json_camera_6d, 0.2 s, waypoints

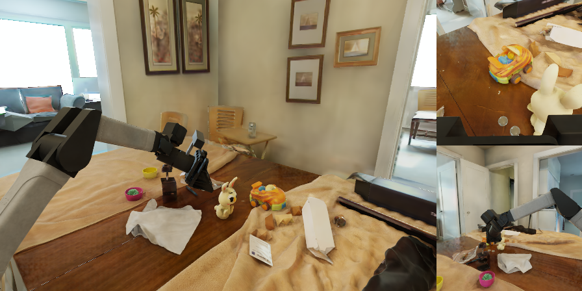R -30 135 821, 86 43 26, 12 34 -93, 32. Camera 437, 0 -96 -29
{"arm": {"position": [-0.030, 0.135, 0.821], "rotation": [0.491, -0.836, -0.245, 0.115, 0.341, -0.933], "gripper": 0.032}}

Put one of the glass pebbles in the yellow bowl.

{"arm": {"position": [-0.036, 0.164, 0.818], "rotation": [0.513, -0.834, -0.202, 0.081, 0.282, -0.956], "gripper": 0.031}}
